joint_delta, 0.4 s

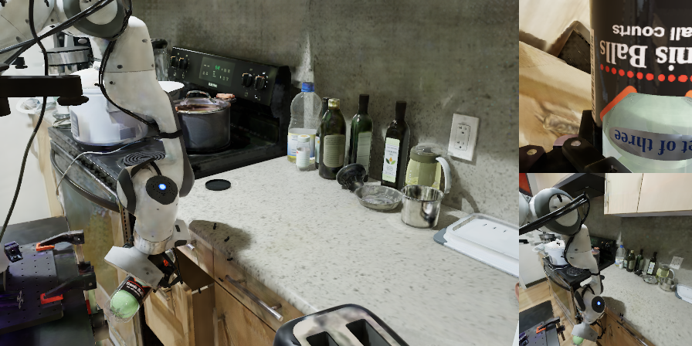R joints 14 48 -6 -134 90 150 -125, 343 81 305, -11 41 -91, -67 64 37, 74. Camera 162 -957 996, 42 83 -36, 89 -45 -1

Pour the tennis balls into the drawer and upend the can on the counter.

R501490499492482507518460
